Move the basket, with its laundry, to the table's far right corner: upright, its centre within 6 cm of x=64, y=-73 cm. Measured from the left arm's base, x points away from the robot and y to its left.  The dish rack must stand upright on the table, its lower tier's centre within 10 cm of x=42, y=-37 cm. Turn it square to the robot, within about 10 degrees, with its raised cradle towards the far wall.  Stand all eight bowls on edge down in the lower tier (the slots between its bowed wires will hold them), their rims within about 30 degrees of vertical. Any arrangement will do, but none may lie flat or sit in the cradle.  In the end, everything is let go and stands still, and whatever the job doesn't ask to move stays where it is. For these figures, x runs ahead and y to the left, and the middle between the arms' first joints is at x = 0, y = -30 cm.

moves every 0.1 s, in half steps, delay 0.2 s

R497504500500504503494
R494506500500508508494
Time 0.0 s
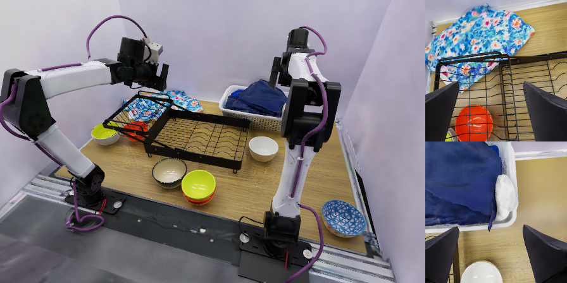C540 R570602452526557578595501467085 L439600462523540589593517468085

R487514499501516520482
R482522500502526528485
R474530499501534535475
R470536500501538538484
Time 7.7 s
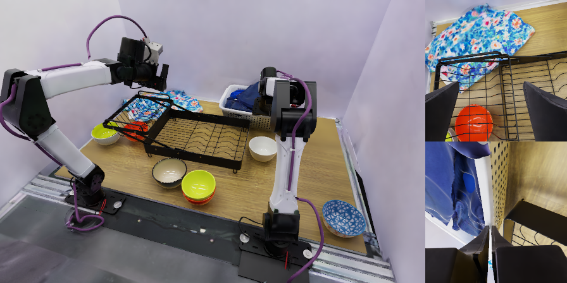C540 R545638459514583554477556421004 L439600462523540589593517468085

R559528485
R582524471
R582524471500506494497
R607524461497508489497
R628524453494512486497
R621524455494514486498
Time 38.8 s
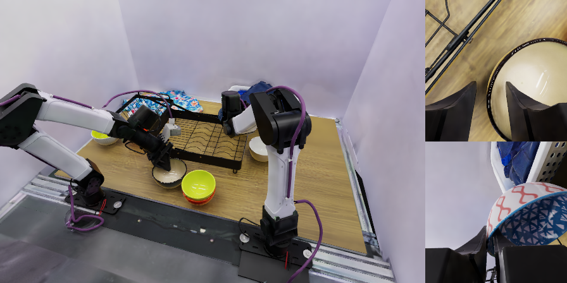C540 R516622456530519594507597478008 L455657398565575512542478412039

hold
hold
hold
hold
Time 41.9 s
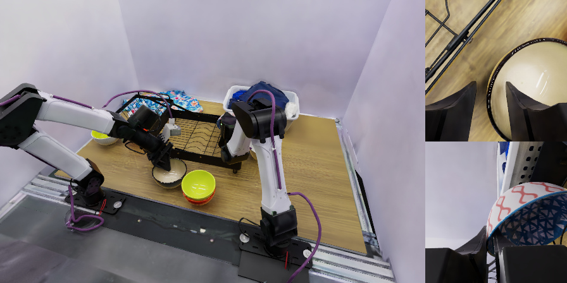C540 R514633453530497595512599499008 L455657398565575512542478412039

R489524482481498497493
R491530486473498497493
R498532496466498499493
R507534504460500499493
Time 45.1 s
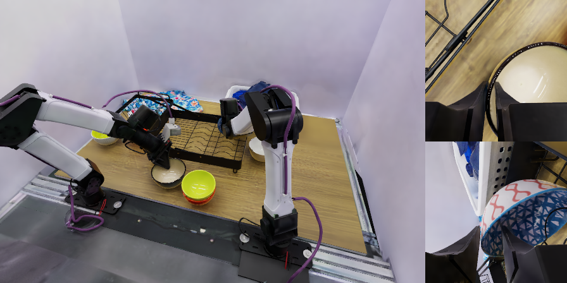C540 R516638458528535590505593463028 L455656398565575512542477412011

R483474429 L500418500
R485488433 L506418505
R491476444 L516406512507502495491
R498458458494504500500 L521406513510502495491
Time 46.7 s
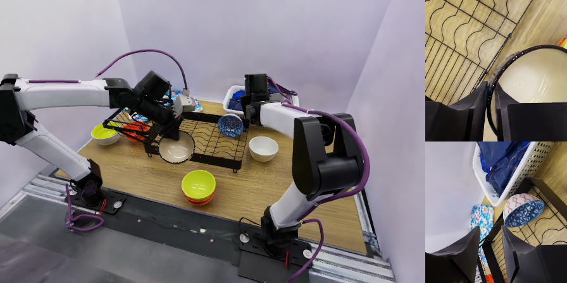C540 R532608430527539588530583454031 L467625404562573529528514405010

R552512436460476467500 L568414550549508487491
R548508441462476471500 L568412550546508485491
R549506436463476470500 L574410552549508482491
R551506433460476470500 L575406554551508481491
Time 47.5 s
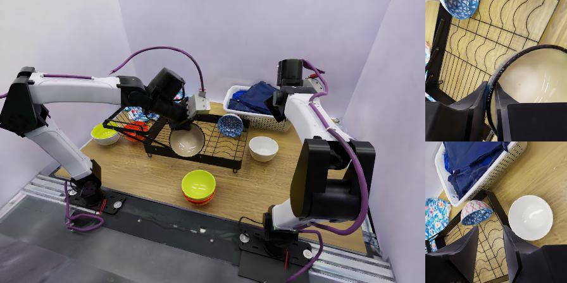C540 R551604414528553580558557442032 L478619411562567542513544411010

R549502436463476475500 L575404551551508479491
R549502433462474474500 L578404551553508477491
R543504439465476477500 L575404548550508477491
R546502436463476475500 L576406547553508477491
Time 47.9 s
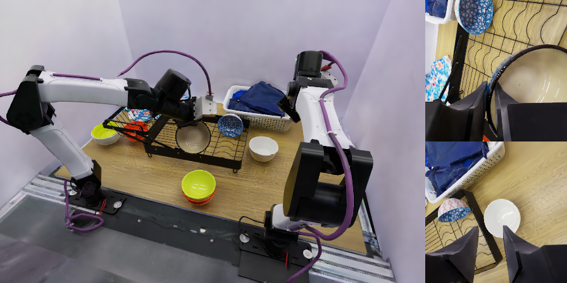C540 R560601406531559575569541440032 L484617414564560548505558419010

R547502435462474474500 L575404548554508476491
R545502441465476477500 L571404547552506474491
R549502439463476478500 L575410548555508474491
R549508439461474478500 L576418549560510478491
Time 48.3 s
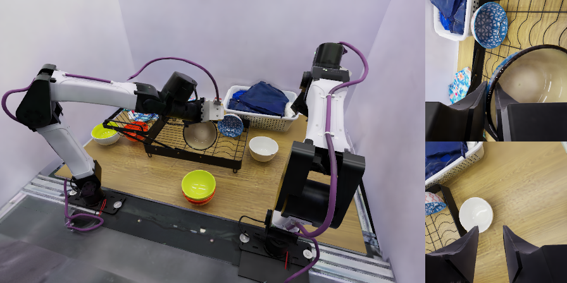C540 R570598397534563570577523441032 L491615418567552552499571430010

R542524449465476482500 L581428551564512479491
R532542461468478488500 L581440551565514481491
R511558478476482497500 L581448551568514481491
R499564489482486502500 L579446552570514479491
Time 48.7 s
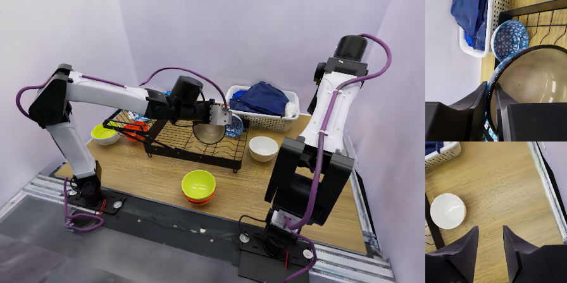C540 R579595388539566565583505444032 L500614423572541556493584446010

R494560495486490506500 L576446549567514476491
R494542500490494505500 L567444549559512473491
R497524503496496504500 L551436545549508472491
R499520504496496504500 L535436539538506470491
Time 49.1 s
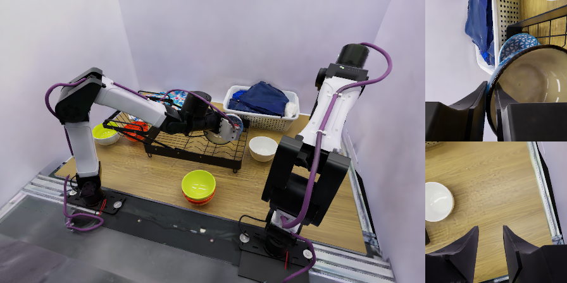C540 R580600386537569562586499449032 L510621428576532556485594468010

R497522503495498506500 L526434531529504470491
R497524503495498506500 L520436526524502470491
R497524503495498506500 L517442523520500472491
R499522501495498506500 L513448522518500473491
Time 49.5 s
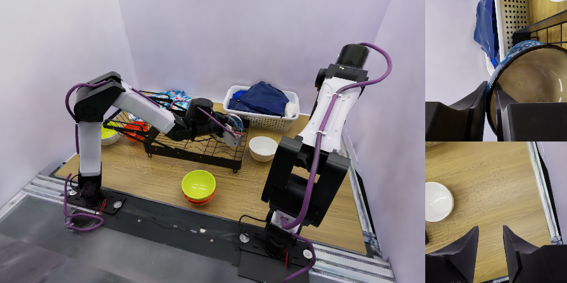C540 R580600386537569562586499450032 L515624432579524556485597480010

R500514503 L511448521515498474491
R501508501 L508450521514498475491
R500504500 L508448521514498475491
L508448521514498475491
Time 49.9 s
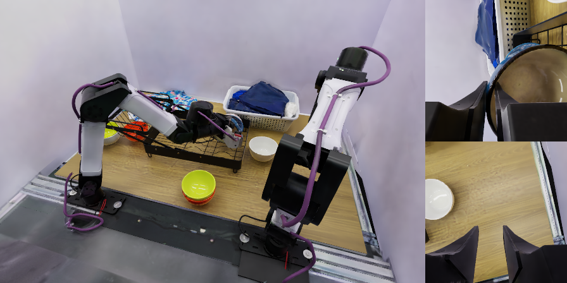C540 R579602386535571561587500450032 L516626433580522556486597482010

L508446521514498475491
L508444518513498477491
L507438517513498477491
L507434517513498477491
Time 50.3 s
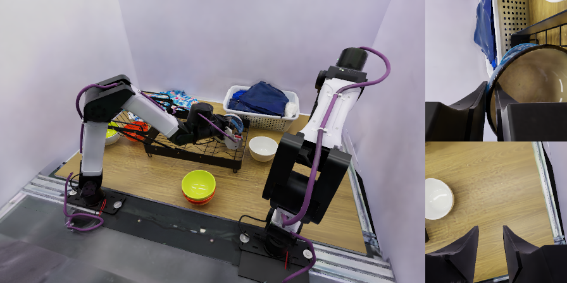C540 R579603386535571561587500451032 L516628434580522556486597482010

L507434517513498477491
L507434517513498477491
L506436514513498477491
L508442509513498479491
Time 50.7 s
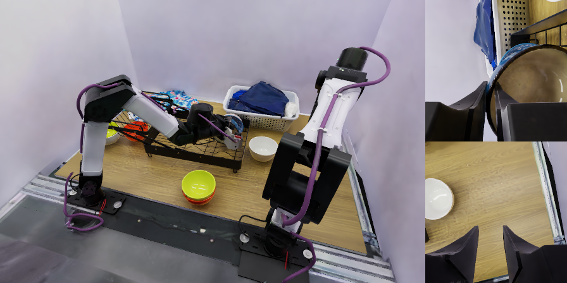C540 R579603386535571561587500451032 L516627434580521556487598482010

L509450505510500482491
L509460502508500485491
L506472503504500490491
L504482501503500494491
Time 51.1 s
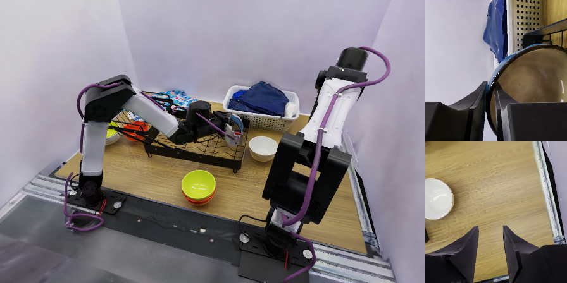C540 R579603386535571561587500451033 L516623435581514557493599486010

L504490501
hold
hold
L500506500
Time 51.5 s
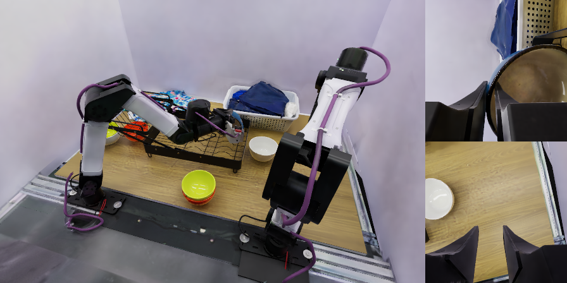C540 R579603386535571561587500451032 L517620436582509557497599488010

L500506500
L500506500
L500506500
L500506500
L500506500
L500506500
L500506500
L500506500
L500504500
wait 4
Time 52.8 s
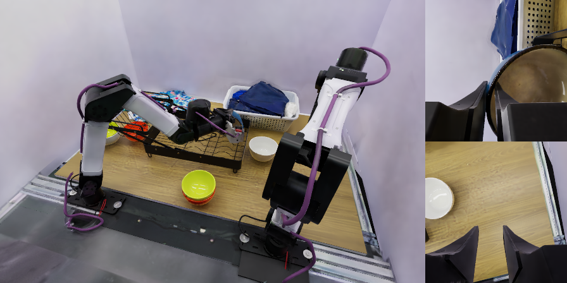C540 R579603386534572561587500451033 L517620436581510557497599488010

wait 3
L499488499505498491491
L500478497512496481491
L501484496517496475491
L501492490522494472491
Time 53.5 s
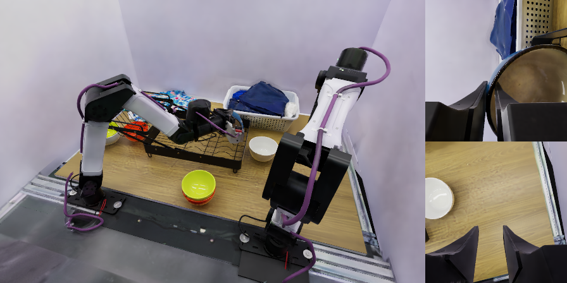C540 R579603386534572561587500451033 L517620436581510557497599488010

L498512490521494473491
L495526490520494478491
L487532499516494482491
L481534512512494487491
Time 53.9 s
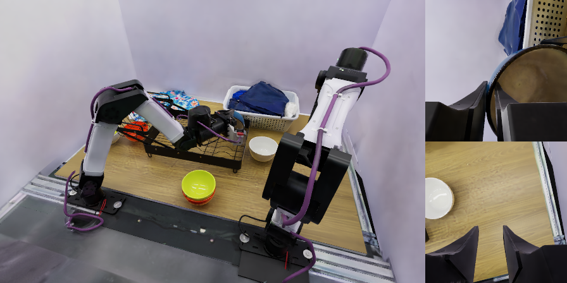C540 R579603386534572561587500451033 L519622437580498560506600496010

L478522513508494488491
L481512507506496490491
L484508499505498491491
L488514489503500494491
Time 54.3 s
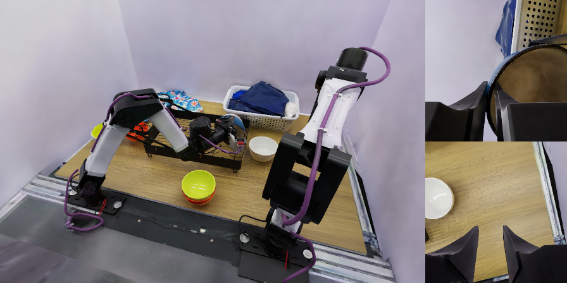C540 R579603386534571561587500451033 L519629437579493561509600500010

L491518484
L492520476
L491526474497502503491
L488532471495502506491
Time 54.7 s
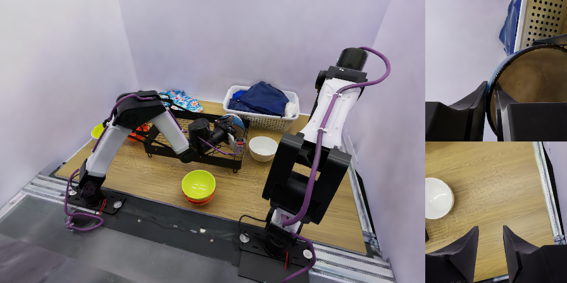C540 R579603386534571561587500451033 L518629438578488561513599502010

L490538467488502511491
L490542467481504512491
L488540484470502516491
L486538501461502516491
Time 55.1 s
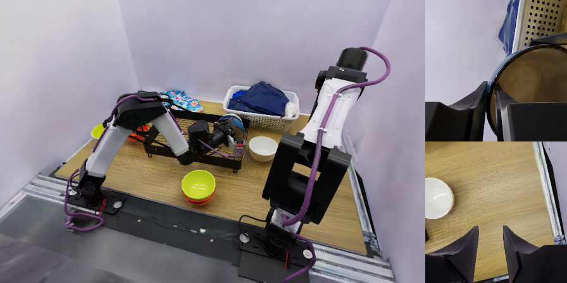C540 R579603386534571561587500451033 L518630436578489562513599502010

L486534504463502515491
L490530505464502513491
L493522505468504509491
L495518509471504509491
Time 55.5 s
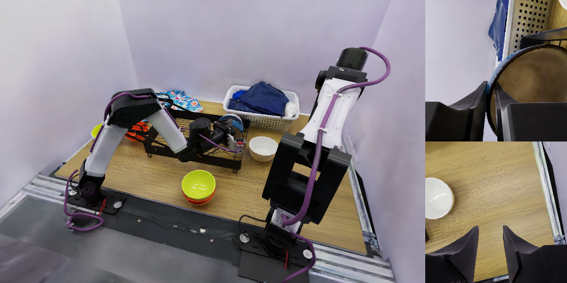C540 R579603386534571561587500451033 L517631436577498563509599492010

L498512511473504506491
L499508513475502504491
L501504514478502504491
L499504507480504504491
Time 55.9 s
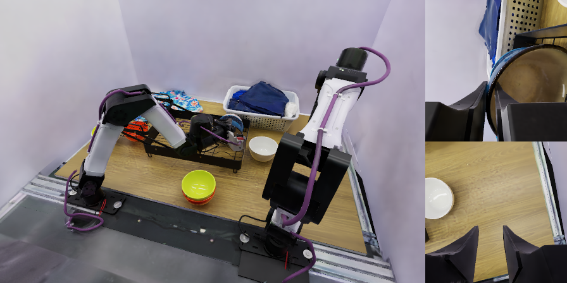C540 R579603386534571561587500451033 L517632438577506563507598483010

L499504501485504502491
L496504496487504502491
L497504495489504501491
L497504495489504501491
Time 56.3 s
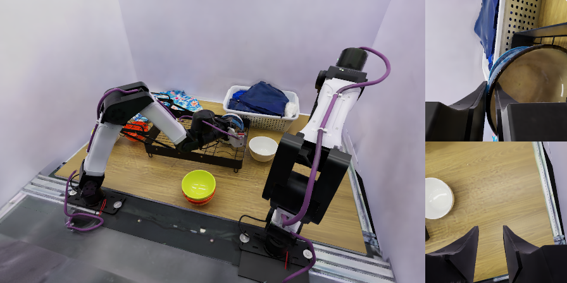C540 R579603386534571561587500451033 L517632440577509563506597478010

L497504495489504501491
L497504495490504502491
L498502493494502500491
L500498494
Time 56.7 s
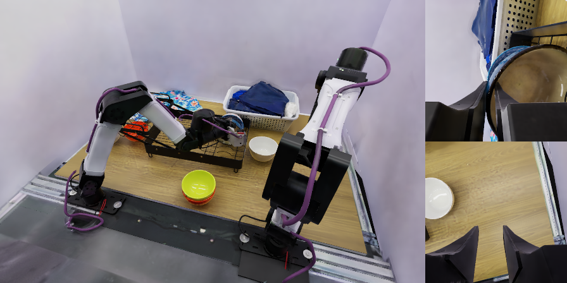C540 R579603386534571561587500451033 L517633440577512563505597475010

L500498494
L500498494
L498498496
L497498497
L496498499
L496498499
L496498499
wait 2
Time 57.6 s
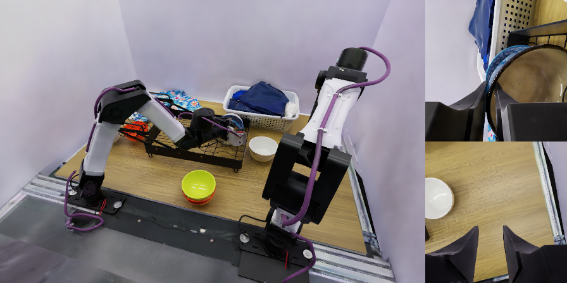C540 R579603386534571561587500451033 L517633440577513562505596473010

hold
hold
L501498499501502499522
L501498499500502500522
L503498500501502501521
